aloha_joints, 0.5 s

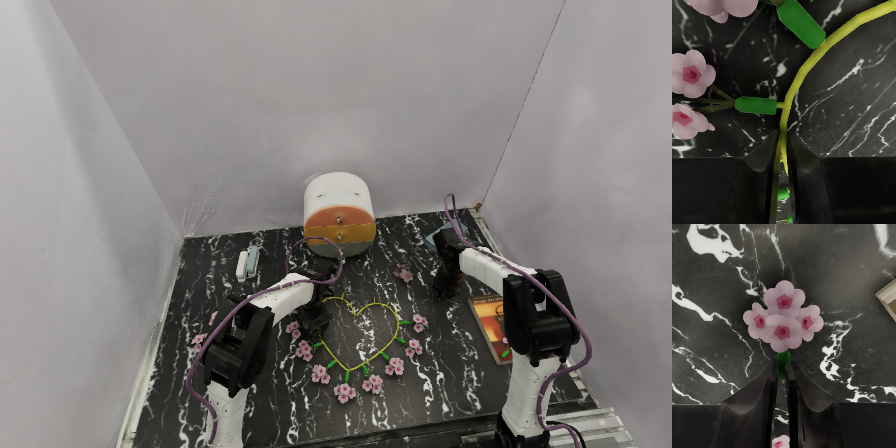R joints 5 114 80 -40 13 45, 406 -285 41, 28 -21 -93, -66 -75 -3, 9. L joints -30 121 86 -51 -7 -54, 331 100 15, 13 5 -99, 40 -92 0, 5. Camera -93 58 892, 69 -4 -72, -8 -100 -3
[-0.518, 2.106, 1.495, -0.883, -0.116, -0.938, 0.05, 0.080, 1.986, 1.393, -0.706, 0.231, 0.791, 0.10]

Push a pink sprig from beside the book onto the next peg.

[-0.518, 2.106, 1.495, -0.883, -0.116, -0.938, 0.00, 0.305, 1.937, 1.595, -1.042, 0.449, 1.238, 0.00]
